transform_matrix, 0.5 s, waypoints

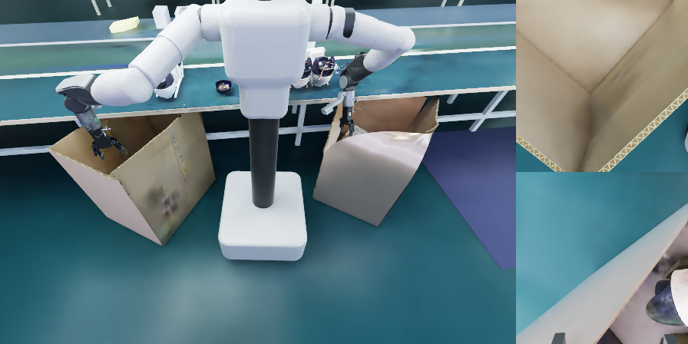R 189 -438 -121, -37 -12 -92, 87 30 -39, 70. L -143 628 24, -2 -3 -100, 33 -94 3, 66. Camera -863 -5 748, 66 3 -75, 3 -100 -1
right matrix: -0.322 0.870 -0.374 0.189 0.947 0.297 -0.123 -0.438 0.004 -0.393 -0.919 -0.121; gripper: 0.070
left matrix: 0.943 0.331 -0.016 -0.143 0.330 -0.943 -0.034 0.628 -0.027 0.027 -0.999 0.024; gripper: 0.066

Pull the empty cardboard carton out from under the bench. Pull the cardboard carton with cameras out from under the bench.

right matrix: -0.323 0.866 -0.381 0.173 0.946 0.300 -0.122 -0.442 0.008 -0.399 -0.917 -0.152
left matrix: 0.950 0.305 -0.062 -0.142 0.297 -0.947 -0.120 0.632 -0.096 0.095 -0.991 -0.046
